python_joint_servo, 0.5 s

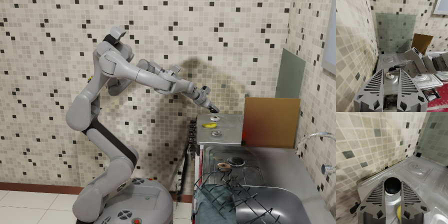R joints 22 -6 -98 -78 88 -21 -26, 596 300 85, 51 61 -60, 77 -63 2, 59. L joints 84 7 -41 -163 -23 65 -25, 453 330 223, 91 -12 -40, -13 -99 0, 53. Base. Camera 538 -1796 825, -12 93 -34, 99 13 0
right.servo_j([0.378, -0.101, -1.719, -1.356, 1.540, -0.364, -0.451])
right.gripper.move(0.059)
left.servo_j([1.460, 0.117, -0.714, -2.836, -0.409, 1.139, -0.435])
left.gripper.move(0.053)
base.move(0.000, 0.000, 0.000)

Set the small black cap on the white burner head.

right.servo_j([0.278, 0.045, -1.622, -1.101, 1.423, -0.445, -0.351])
right.gripper.move(0.054)
